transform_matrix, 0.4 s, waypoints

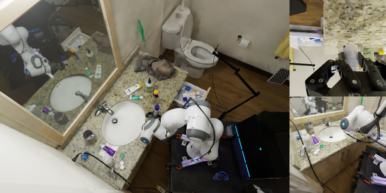R 272 330 57, 84 -23 -50, 27 96 2, 36. Camera -328 379 1484, 46 3 -89, 6 -100 -1
matrix: -0.477 0.274 0.836 0.272 0.151 0.962 -0.229 0.330 -0.866 0.017 -0.499 0.057; gripper: 0.036

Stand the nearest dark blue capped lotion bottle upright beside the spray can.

matrix: -0.458 0.262 0.850 0.274 0.126 0.965 -0.230 0.333 -0.880 0.002 -0.475 0.034; gripper: 0.000
